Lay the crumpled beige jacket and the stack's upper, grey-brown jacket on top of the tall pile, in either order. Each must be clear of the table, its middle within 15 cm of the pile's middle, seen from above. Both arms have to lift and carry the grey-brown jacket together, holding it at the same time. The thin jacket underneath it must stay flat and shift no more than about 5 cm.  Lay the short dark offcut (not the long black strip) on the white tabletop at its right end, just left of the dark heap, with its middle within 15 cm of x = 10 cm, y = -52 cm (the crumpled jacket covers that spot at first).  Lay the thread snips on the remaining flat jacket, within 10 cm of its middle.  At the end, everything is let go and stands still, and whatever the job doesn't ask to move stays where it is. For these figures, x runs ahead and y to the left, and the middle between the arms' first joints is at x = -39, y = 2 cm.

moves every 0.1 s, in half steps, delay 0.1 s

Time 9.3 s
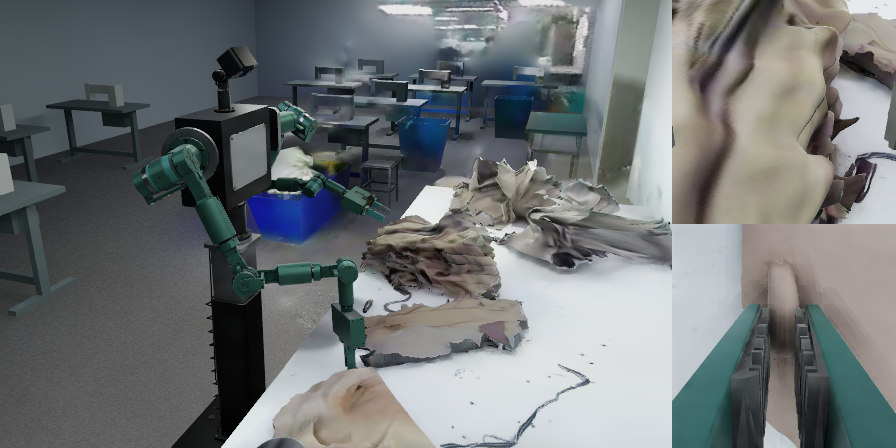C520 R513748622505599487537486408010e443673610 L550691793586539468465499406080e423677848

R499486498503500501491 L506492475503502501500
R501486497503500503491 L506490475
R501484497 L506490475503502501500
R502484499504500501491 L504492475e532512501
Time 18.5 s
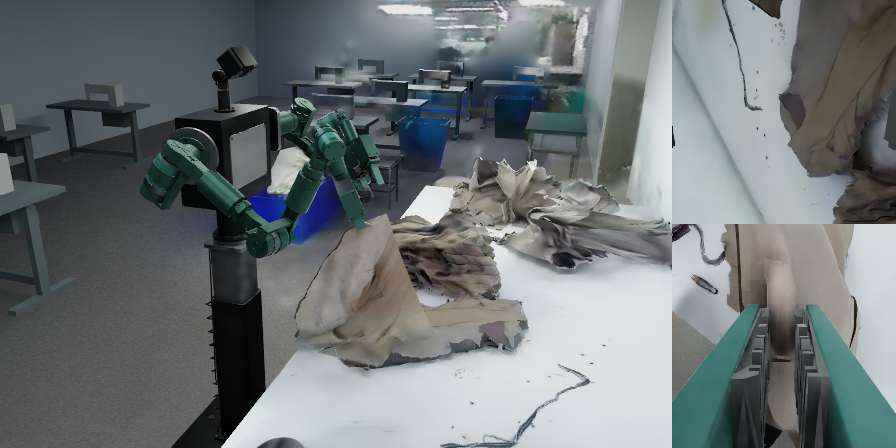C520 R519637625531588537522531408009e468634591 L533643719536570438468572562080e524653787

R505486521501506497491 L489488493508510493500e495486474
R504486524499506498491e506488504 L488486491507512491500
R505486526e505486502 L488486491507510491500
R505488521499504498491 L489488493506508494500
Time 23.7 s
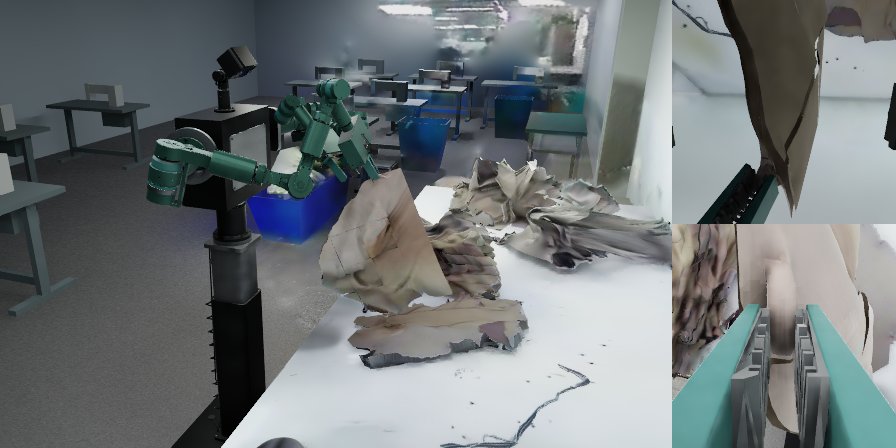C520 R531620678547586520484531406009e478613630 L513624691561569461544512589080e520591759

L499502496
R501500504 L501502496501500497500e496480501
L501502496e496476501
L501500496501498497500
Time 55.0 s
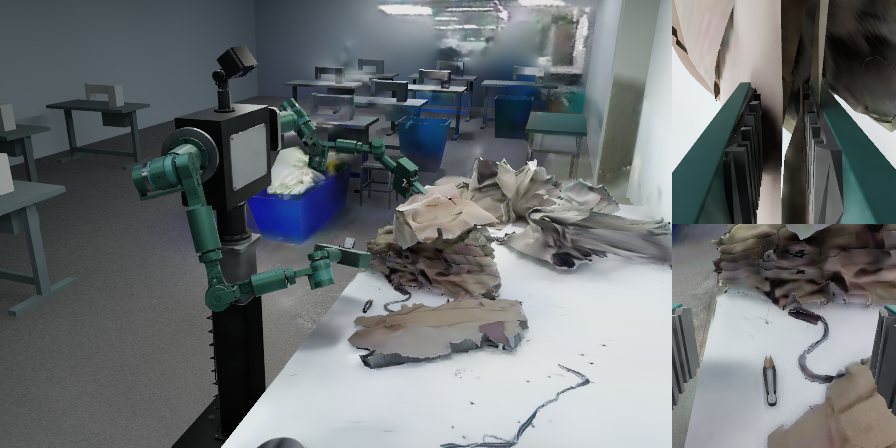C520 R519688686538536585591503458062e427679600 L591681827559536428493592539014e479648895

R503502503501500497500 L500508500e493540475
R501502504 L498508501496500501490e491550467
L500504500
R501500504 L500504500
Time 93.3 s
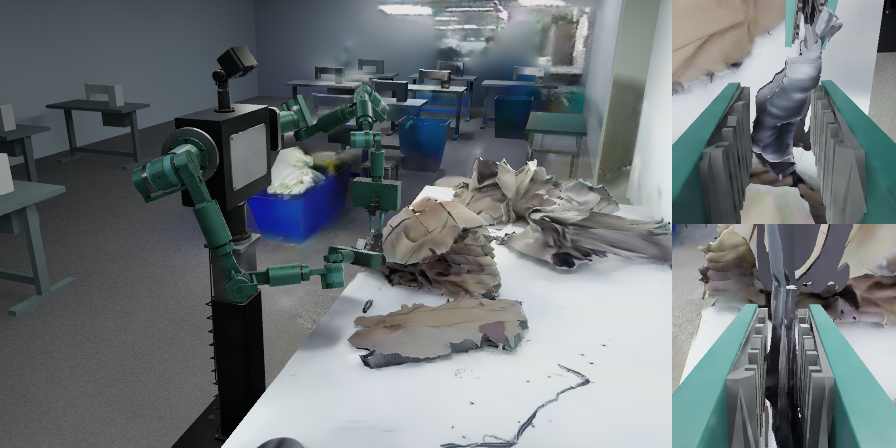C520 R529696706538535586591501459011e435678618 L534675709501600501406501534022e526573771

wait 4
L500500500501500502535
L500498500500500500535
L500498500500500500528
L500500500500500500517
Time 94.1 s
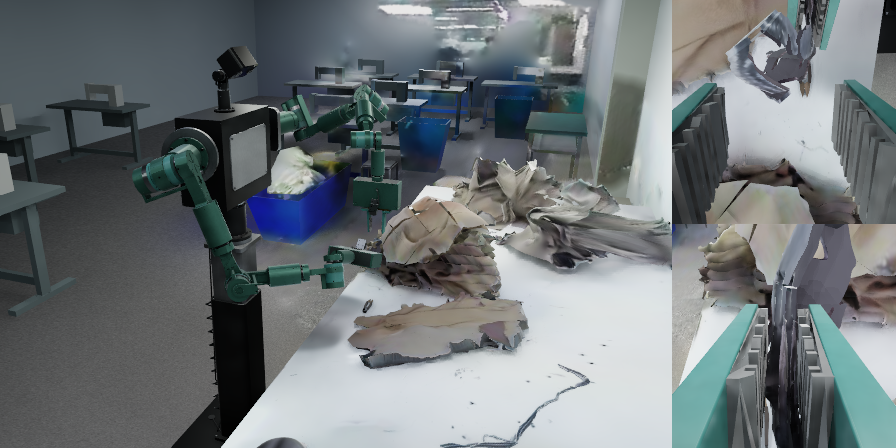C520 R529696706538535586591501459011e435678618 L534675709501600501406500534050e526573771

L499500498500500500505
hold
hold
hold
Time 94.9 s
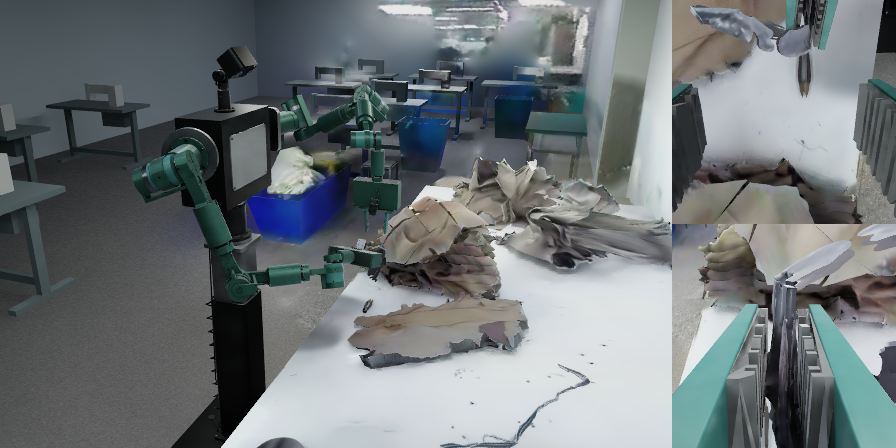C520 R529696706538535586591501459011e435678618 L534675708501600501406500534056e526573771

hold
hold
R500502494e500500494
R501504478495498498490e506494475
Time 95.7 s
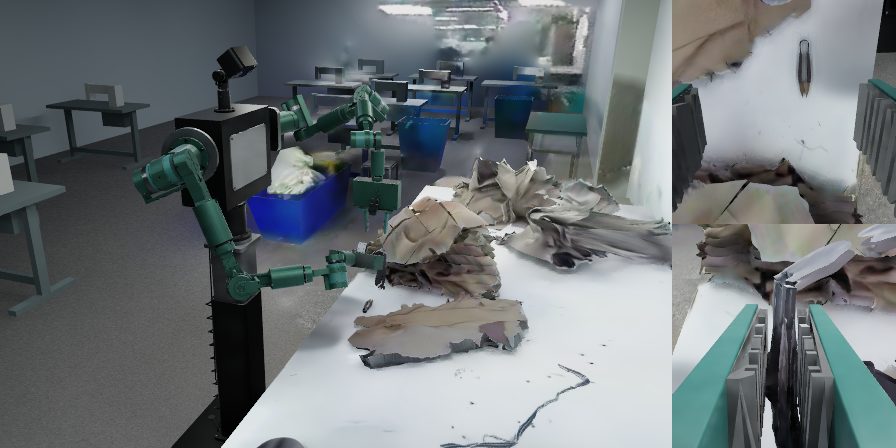C520 R529698693535543583593494464011e439672602 L534675708501600501406500534056e526573771

R494518362472492499490e518436375
R492514338469494502490e511418367
R488508315468498505490e499404365
R480500299469502509490e485390366
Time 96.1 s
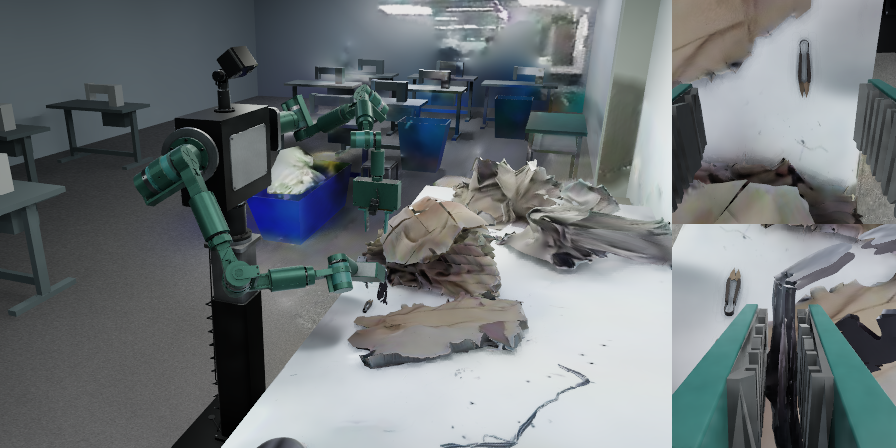C520 R527701660530561574595488471011e440656575 L534675708501600501406500534056e526573771

R472490287470508511490e468380373
R463478280470512512490e453374383
R452466284476516515490e439374399
R442456293479522514490e424378416
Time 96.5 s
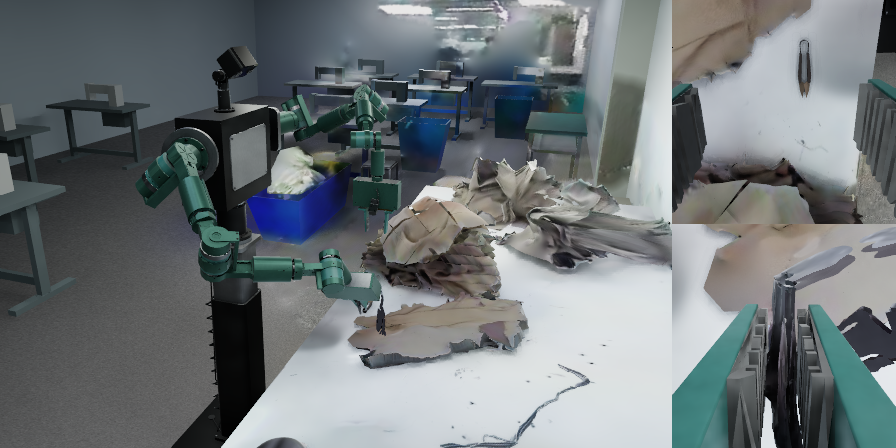C520 R518697614528577557593491466011e431631551 L534675708501600501406500534056e526573771

R433452309484526514490e414386431
R427450328488526513490e412398448
R426450350491526510490e410412462
R431454376494524508490e417428474
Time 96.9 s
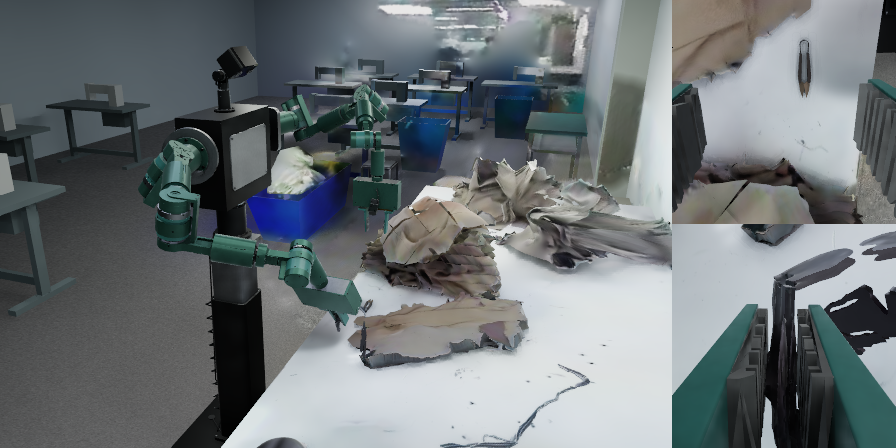C520 R501686574530585542585496448011e412608538 L534675708501600501406500534056e526573771

R440462407496522508490e431444486
R454472436499516504490e448460491
R472482463501508502490e469478496
R489492487e487492498
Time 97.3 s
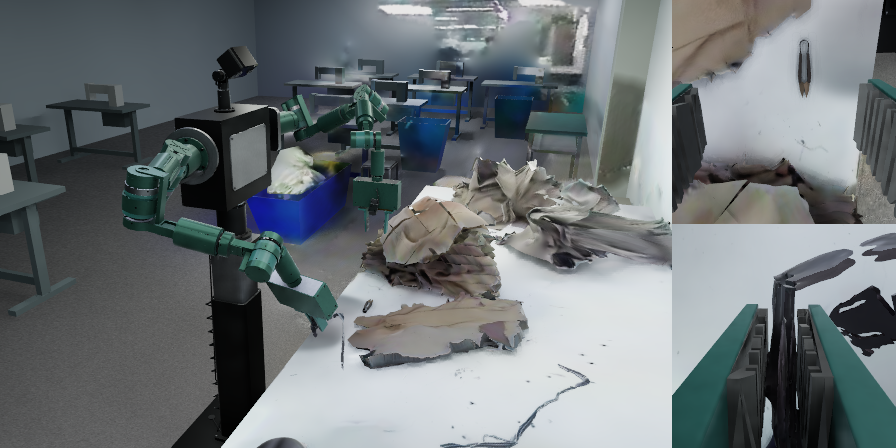C520 R493681562531587539579498439011e403600535 L534675708501600501406500534056e526573771

hold
hold
hold
hold
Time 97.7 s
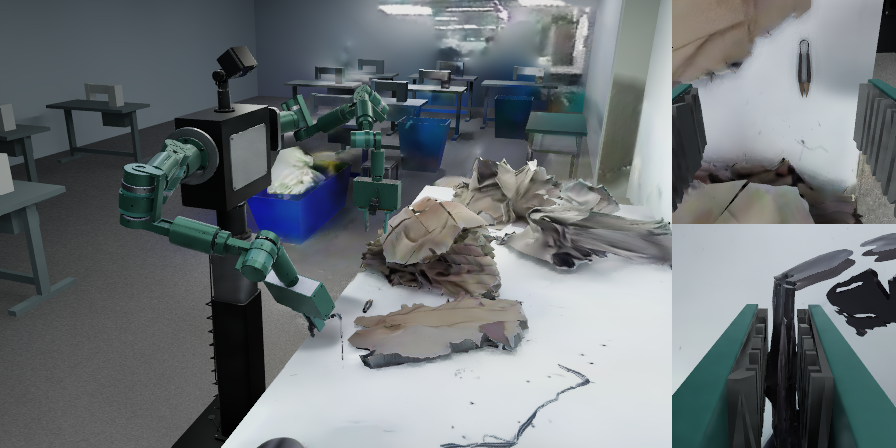C520 R493681562531587539579499439011e402599535 L534675708501600501406500534056e526573771

hold
R500506500 L505512502499508498500
R500514500 L512522504499516496500
R500516500 L514524504498518494500
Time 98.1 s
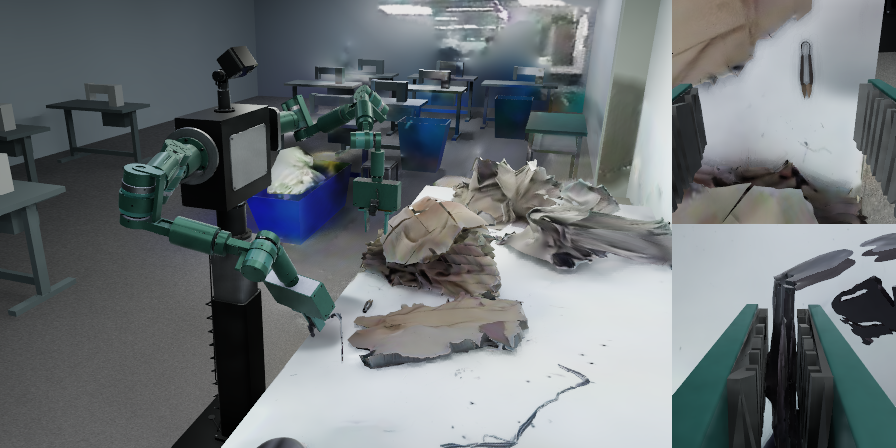C520 R493682562531587539580498439011e402600535 L535677708502600500409502541056e526574771

R500520500498500501490 L512524504500518494500
R500526500 L512524504501520496500
R500528500499502503490 L512526504499520496500
R500522500 L508520504499514496500
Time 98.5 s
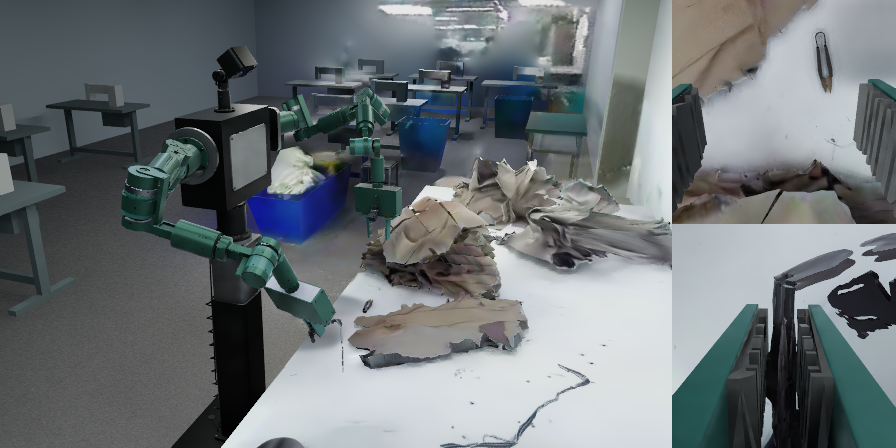C520 R493687562531587538579499439011e403601535 L537682709506600499416505553056e528576772

R500522500 L508516504499510496500
R499526498498500501490 L510518503499512496500
R500528500 L510518503501514496500
R500528500 L508518504501514496500
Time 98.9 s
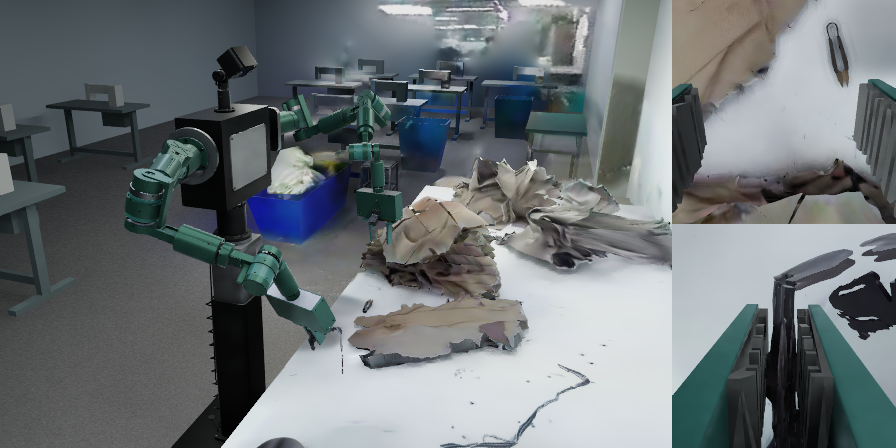C520 R493691562530588537579499439011e405603535 L539685710508600498421508560056e529578772

R500524500499500503490 L507516502499512498500
R500524500 L507516502499512498500
R500526500 L510518503501512496500
R499528498498502501490 L510518503501514496500
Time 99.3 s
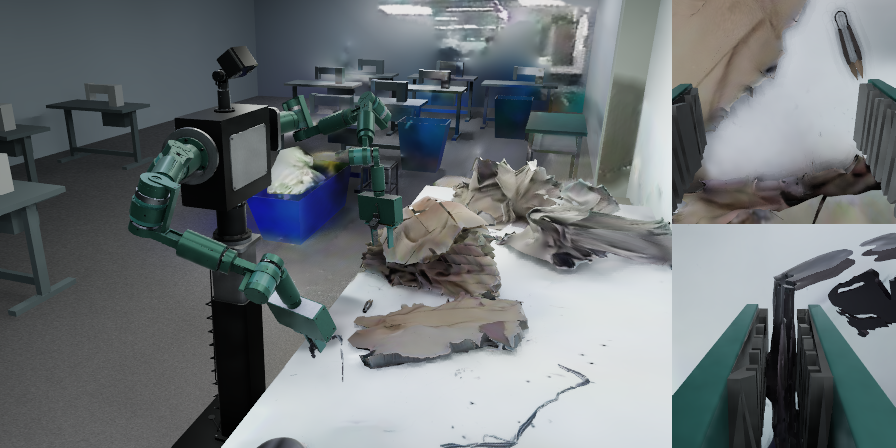C520 R493697562529588537579499439011e406605536 L541689710511599497427510567056e530579773

R500528500 L508518504499514496500
R500524500 L508516504499512498500
R500524500499500503490 L507516502499512498500
R500526500 L508518504499512496500
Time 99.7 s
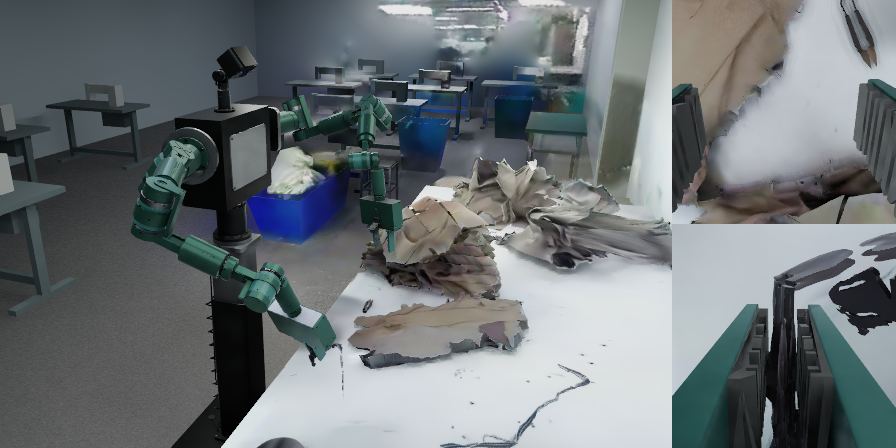C520 R493702562529589535579499438011e408607536 L543693711512599495434512575056e531581773

R498528501 L510518503501514496500
R497528499498500501490 L510518503501514496500
R500524500 L507516502499512496500
R500524500 L507516502499512496500
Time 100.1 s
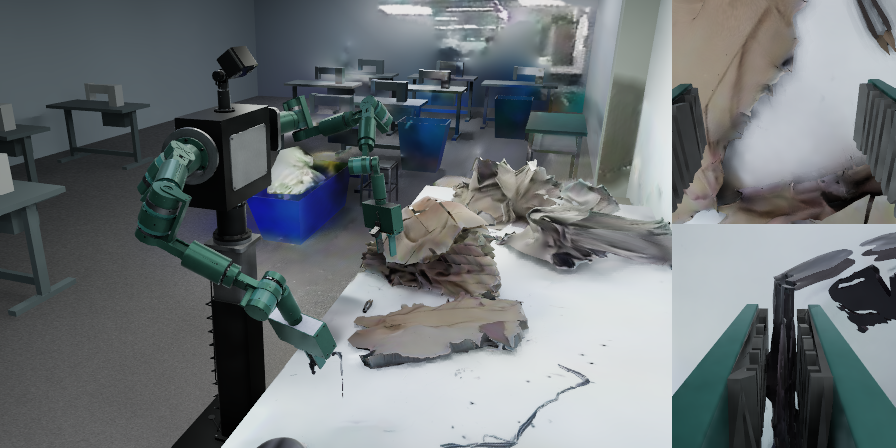C520 R493708562529589535579499438011e410609537 L544697712515599493443514581056e532583774

R500528500499500503490 L510518503499512496500
R500530500 L510520503499514498500
R500528500 L508518504501514497500
R499524498498502501490 L508516504501510496500
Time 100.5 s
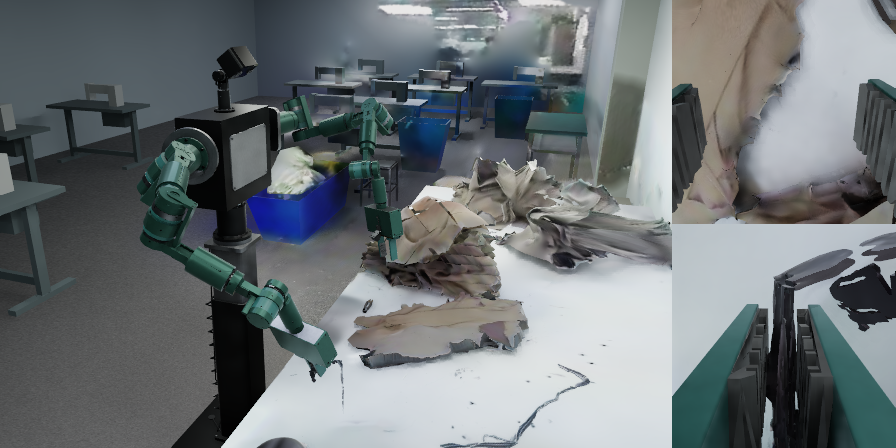C520 R493714561528590534579499438011e412612537 L546700712517598492452515586056e533585775

R500522500 L507516502499512496500
R500526500 L508518504499514496500
R498528501499500503490 L510520503499514496500
R500528500 L510518503499514496500
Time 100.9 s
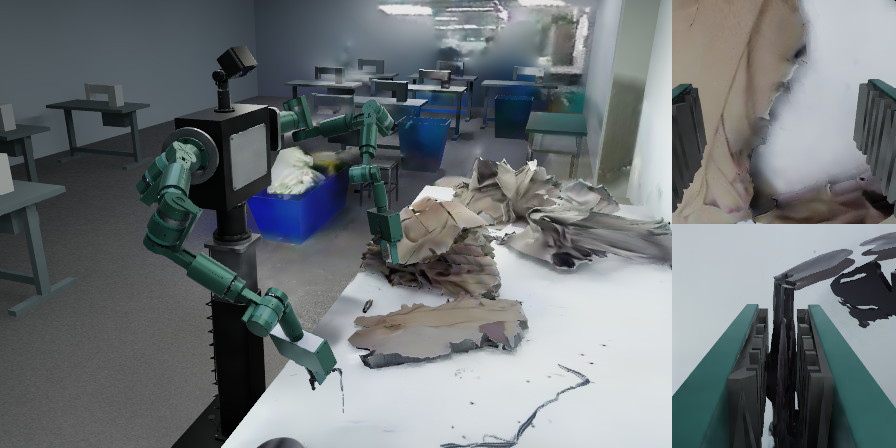C520 R493719561527591533578499438010e413615538 L548704713519598489461518590056e534587775

R500524500 L508516504501510497500
R498524501 L508518504501512497500
R500526500498500501490 L508522504499514496500
R500528500497502503490 L510522503499514496500
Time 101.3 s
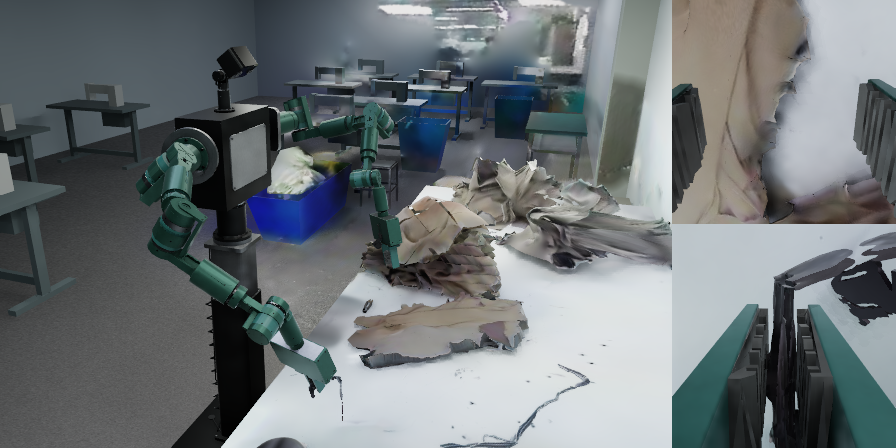C520 R493725561526591532578499438010e415618539 L550708713520597487471519594056e535590776

R500528500 L511522502499514496500
R500524500 L510520503499510498500
R500522500 L508522504501510497500
R500522500 L510524503501510497500
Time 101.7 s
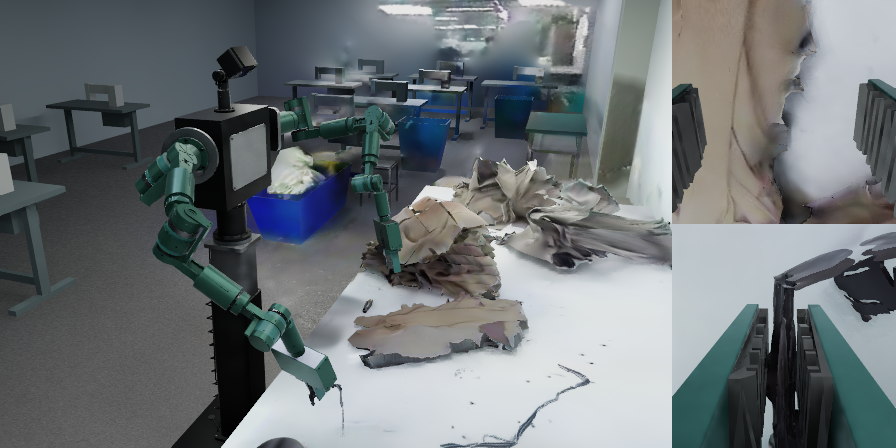C520 R492730561525592531578500437010e417621540 L551713715520597485480519596056e536593777

R501520502498500501490 L510526505499510498500
R500520500 L510526505499510496500
R500522500 L510526505499510496500
R498522501499500503490 L510526503499510498500
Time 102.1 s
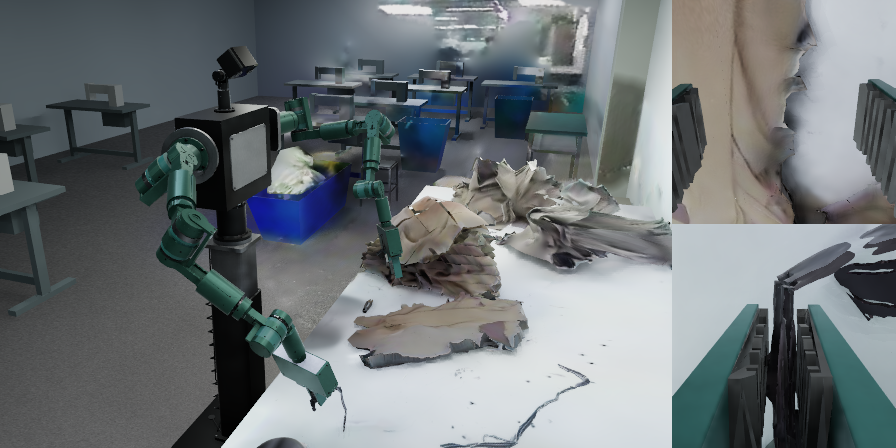C520 R493735561525592530578499437010e418624542 L554719715522596483489520597056e536597777

R500514500 L505516502500506500500
R500510500 L505516502
R500512500 L510522503499502498500
R500514500 L510526505
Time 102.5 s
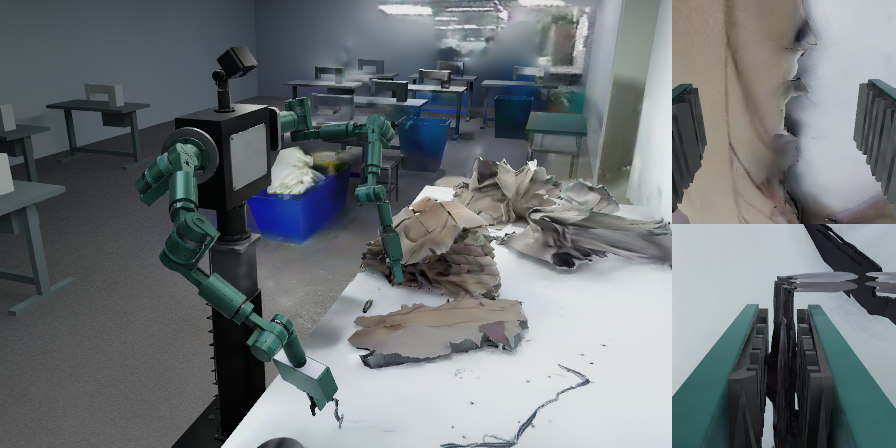C520 R493738561524592530578500437010e419626542 L555723716522596482492520598056e537600777

R500512500 L508524504500502500500
R500510500 L508522504
R500510500 L507520502
R500508500 L505518502500502500500
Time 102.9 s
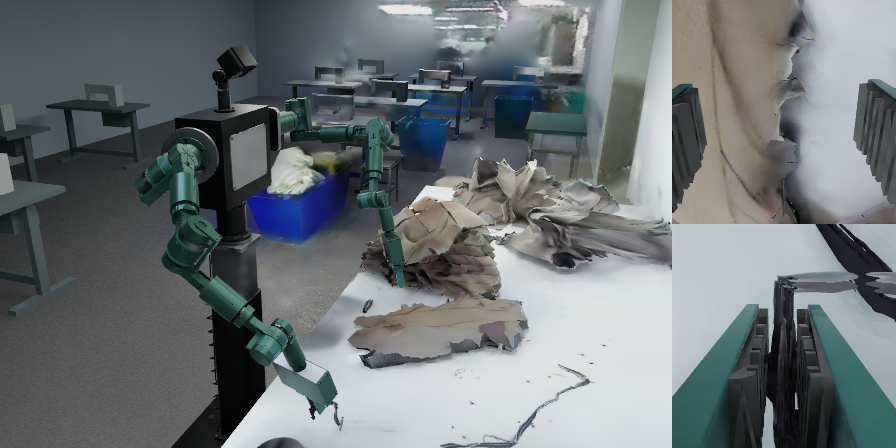C520 R492740561524592530578500437010e420628543 L558728716522596482493520598056e537604777

R500508500498502501490 L505516502
R500508500 L505514502
R502506499 L503512503
R500506500 L503510501
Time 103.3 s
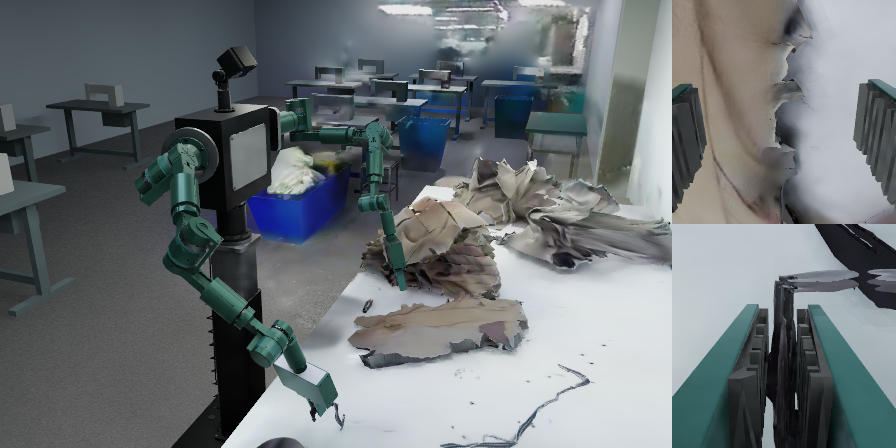C520 R493741561525593529577499437010e420628544 L558731717522596481494520598056e537607778

R500504500 L503510501
R500504500 L503510501
L503510501
R500504500 L503508501
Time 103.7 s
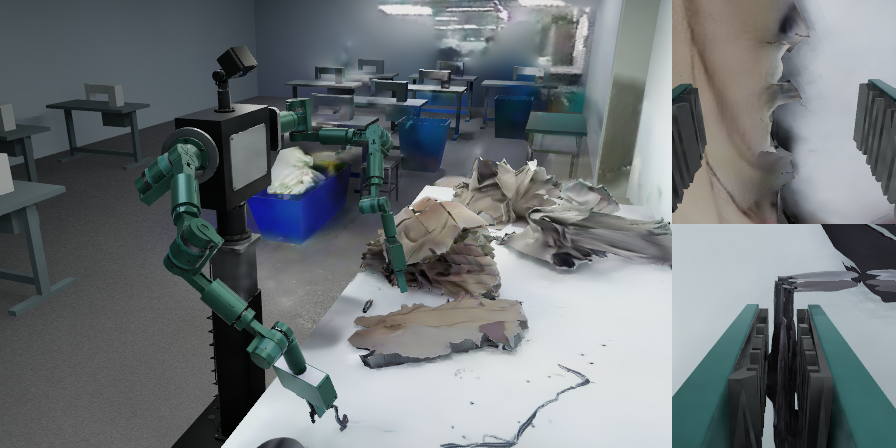C520 R492742561524593529577500437010e420629544 L559733717522596481494520598056e537609778

L503506501
R500502500 L503506501
L503506501
R500502500 L501506502
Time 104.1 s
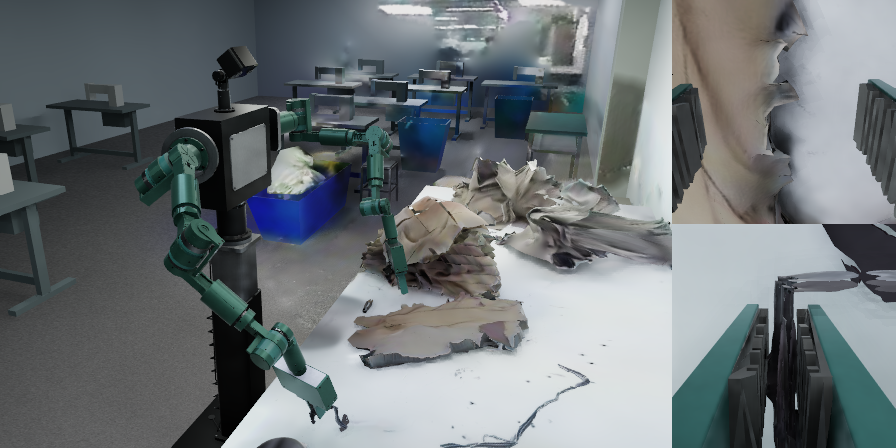C520 R492743561524593529577500437010e420629544 L560734717522596481494520598056e537610778

R500502500 L501506502
R500502500 L502504499
R500502500 L502504499
R500504500 L501506502
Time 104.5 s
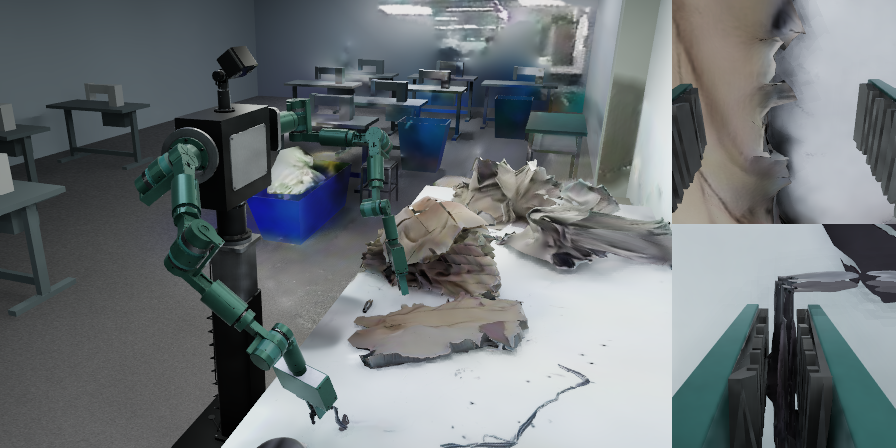C520 R492743561524593529577500437010e420630544 L560735718522596481493520598056e537611778

L501506502
L502504499
R500502500 L502504499
L501504502
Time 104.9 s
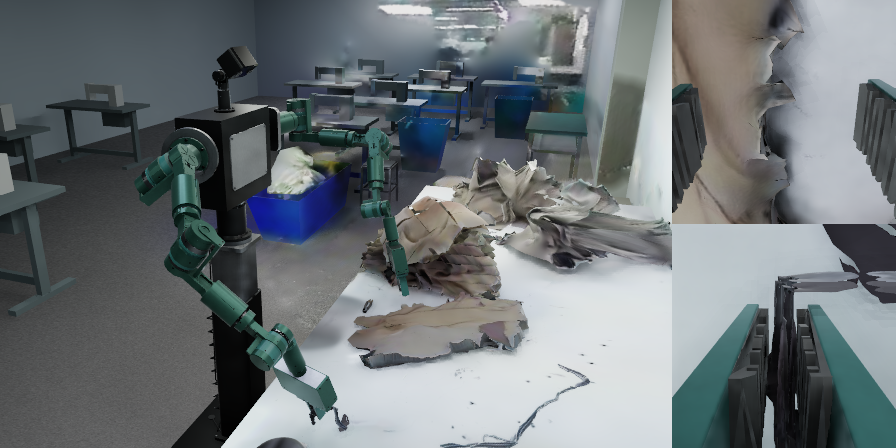C520 R492744561524593529577500437010e420630544 L561736718522596482493520598056e537612778

R500502500 L501504502
L502504499
hold
hold
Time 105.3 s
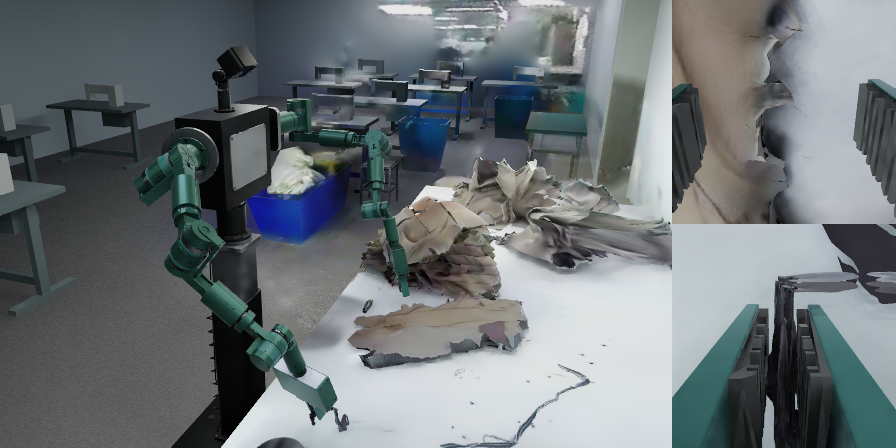C520 R492744561524593529577500437010e421630544 L561737718522596482493520598056e537612778

hold
hold
R500502500501500502540
R500502500501500502540
R502500499500500500539
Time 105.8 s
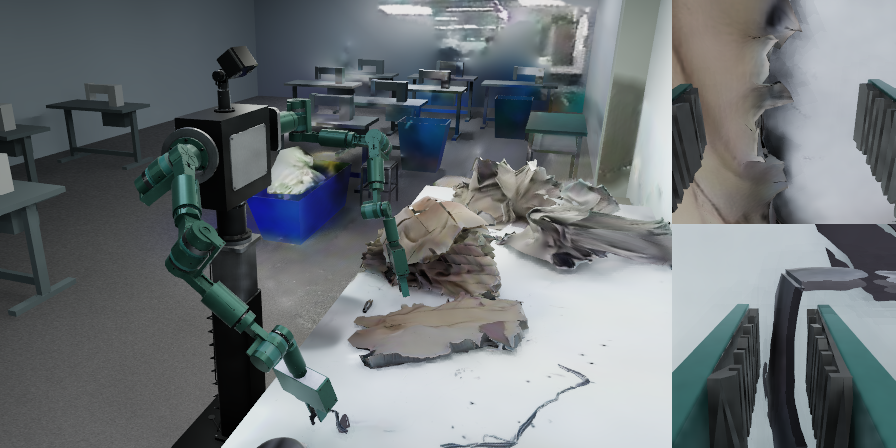C520 R493744560524593528577500436034e421630545 L561737718522596482493520598056e537612778

R500500500500500500527
R500500500500500500516
R500500500500500500505
hold
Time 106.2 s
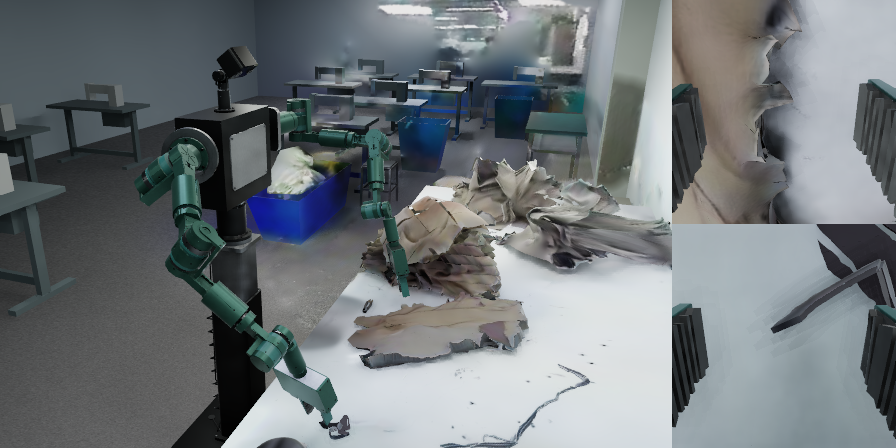C520 R493744560524593529577500436056e421630545 L561737718522596482493520598056e536612778

hold
hold
hold
hold
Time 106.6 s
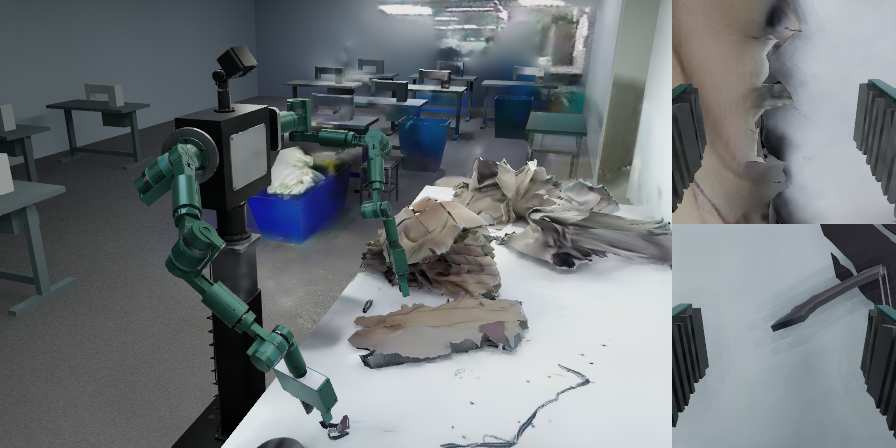C520 R493744560524593529577500436056e421630544 L561737718522596482493520598056e536613778

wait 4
R497490497
R494478494
R493474492
R495480493
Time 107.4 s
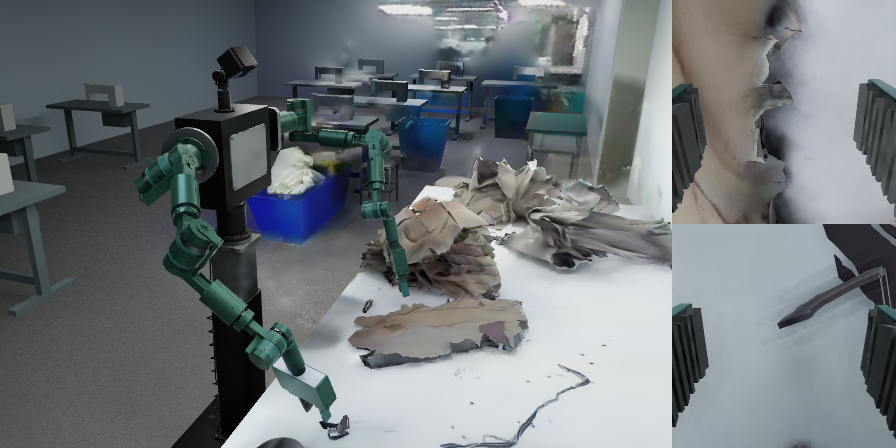C520 R492741560524593529577500437056e419628543 L561737718522596482493520598056e536613778

R495480493
R495476491
R495474491
R493474492
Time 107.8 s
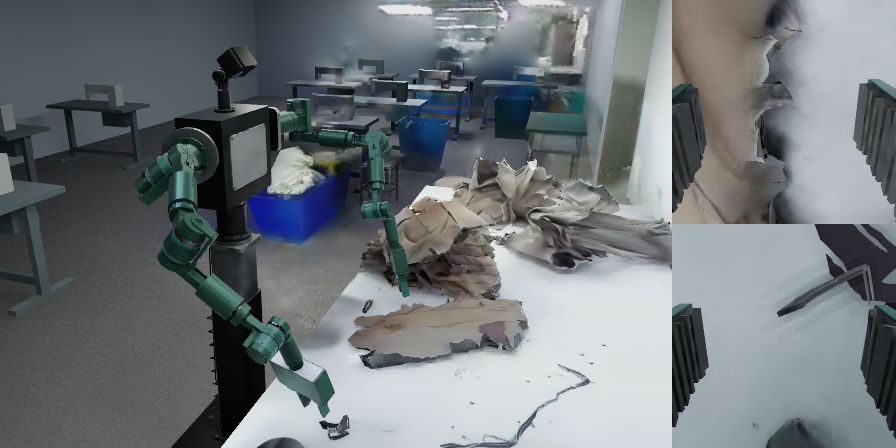C520 R491736559524593529577500437056e417624541 L561737718522596482493520598056e536613778

R492474490
R493474492
R495482493
R495484493
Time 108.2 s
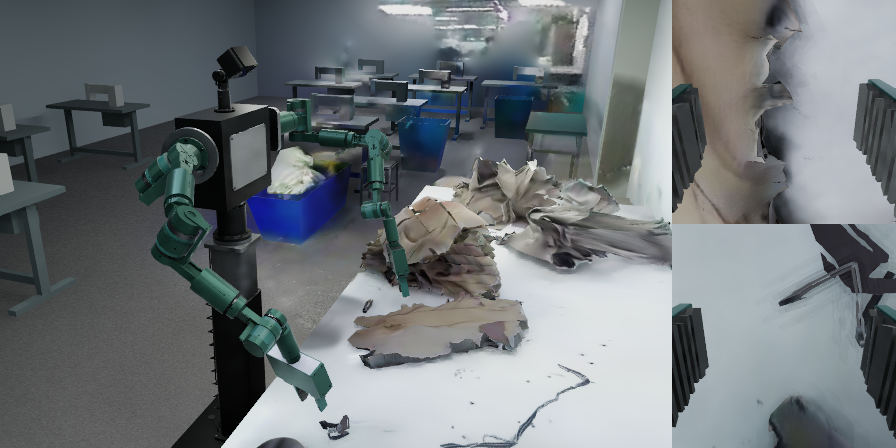C520 R489732557524593529577500437056e415620540 L561737718522596482493520598056e536613778

R494478494
R493474492
R495480493
R499492496
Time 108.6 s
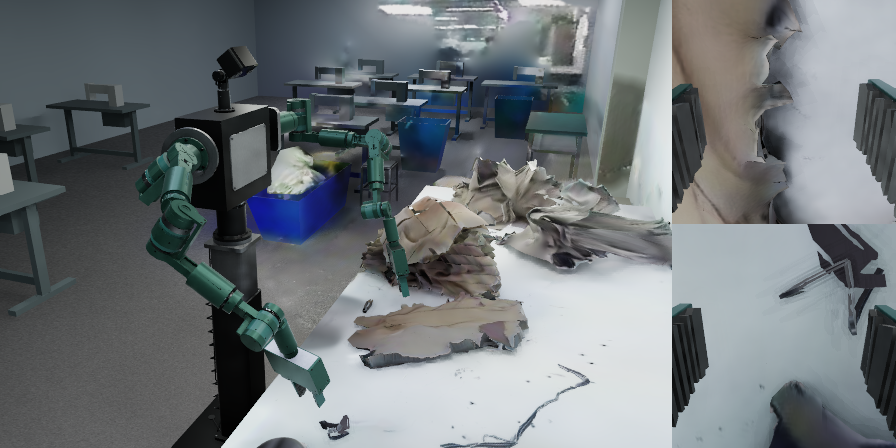C520 R488727556524593529577499437056e413618539 L561737718522596482493520598056e536613778

hold
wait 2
R501502504e503502501
R509506514501502502500e510508505
R520512527501504504500e520518508
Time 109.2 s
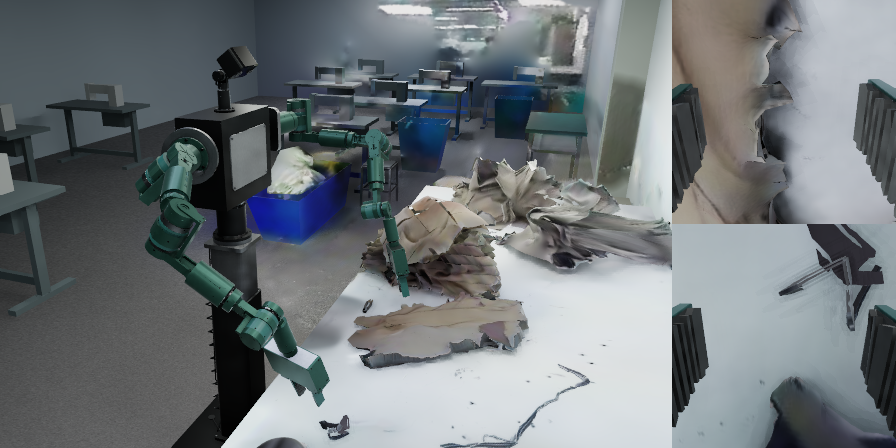C520 R488727556524593528577500436056e414618539 L561737718522596482493520598056e536613778

R532518542501506504500e528528513
R540522554501508504500e534534518
R546524564504510505500e540540524
R553526573504512505500e547544530
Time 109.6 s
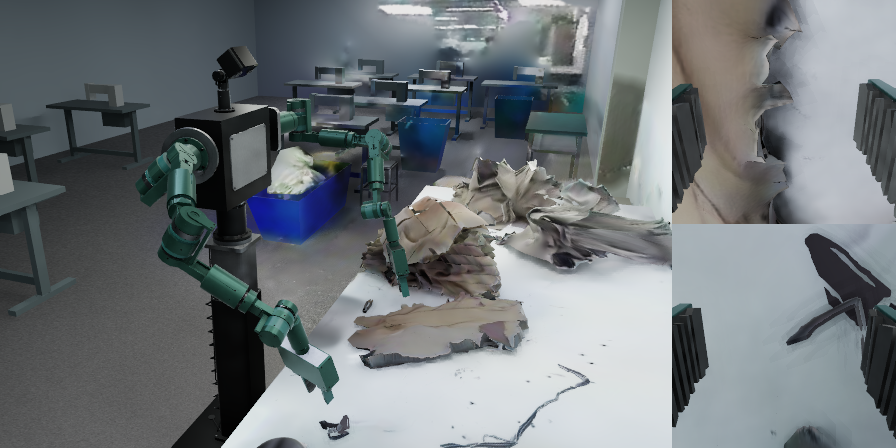C520 R496732567522593529572504431056e421625543 L561737718522596482493520598056e536613778

R559526583504514505500e551546535
R561524589504516505500e551548542
R562522593503518503500e550548546
R564518596503520503500e552546552
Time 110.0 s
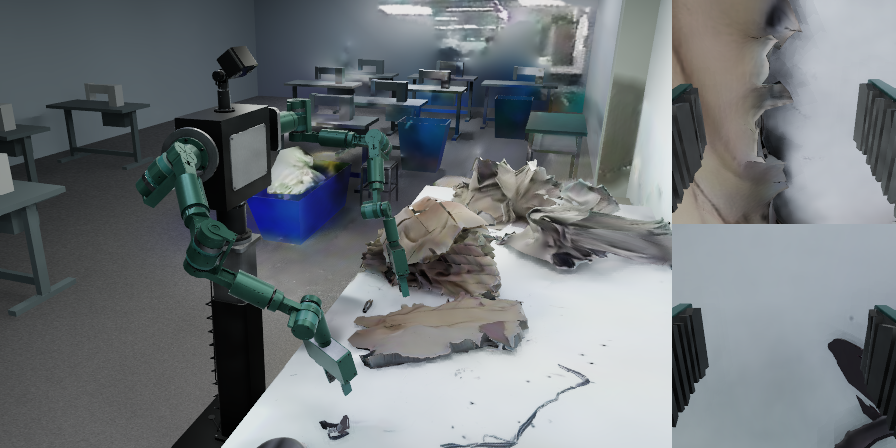C520 R509737585522593528562509422056e432634552 L561737718522596482493520598056e536613778

R564512598503522501500e551542556
R564508603504522501500e548540559
R559504600504520501500e547538562
R554500593504522501500e540532560
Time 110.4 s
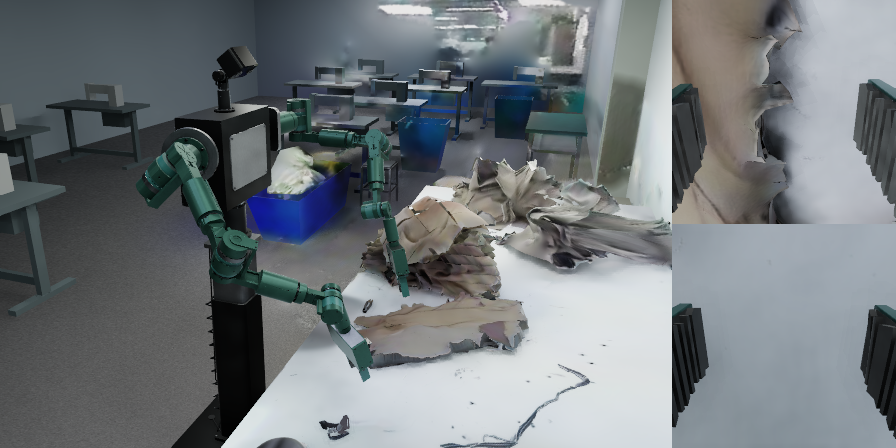C520 R522739606526593526547512412056e442643563 L561737718522596482493520598056e536613778

R549498585504522499500e537528557
R543496580506518498500e531524553
R537494570504516499500e527520548
R529492558504514501500e520514540
